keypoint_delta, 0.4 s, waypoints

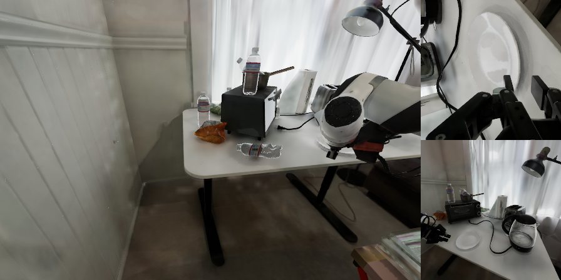R 491 323 573, 56 59 58, -40 81 -44, 28. Camera 381, 0 46 89, 100 0 0

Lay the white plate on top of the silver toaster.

R526535533504491504500499503
